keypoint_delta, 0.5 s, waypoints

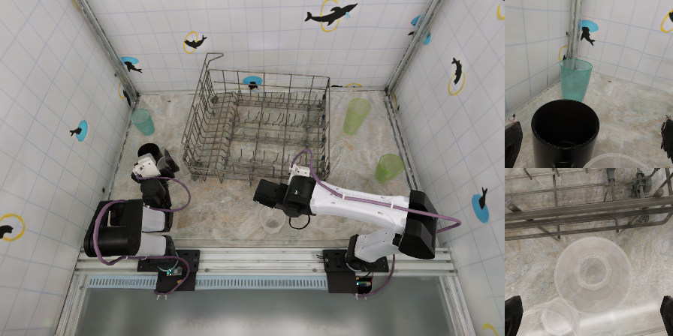R 96 802 341, 11 86 49, 97 1 -23, 96. L -374 808 497, -33 4 94, 93 -15 33, 96. Camera 954, -3 87 49, 100 4 0

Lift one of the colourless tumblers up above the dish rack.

R503532523491495501491502506
